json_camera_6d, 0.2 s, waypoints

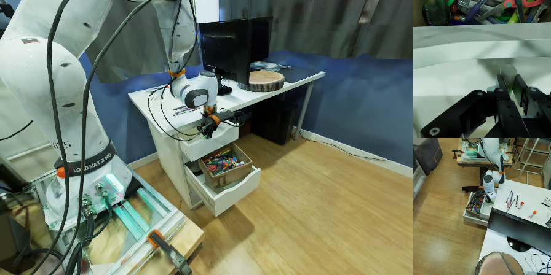R 11 -6 925, 1 76 65, -85 35 -40, 16. Camera 431, -7 -82 -57
{"arm": {"position": [0.011, -0.006, 0.925], "rotation": [0.532, 0.550, -0.645, -0.847, 0.355, -0.396], "gripper": 0.016}}

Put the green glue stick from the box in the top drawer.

{"arm": {"position": [0.005, 0.002, 0.932], "rotation": [0.531, 0.563, -0.633, -0.847, 0.348, -0.401], "gripper": 0.031}}
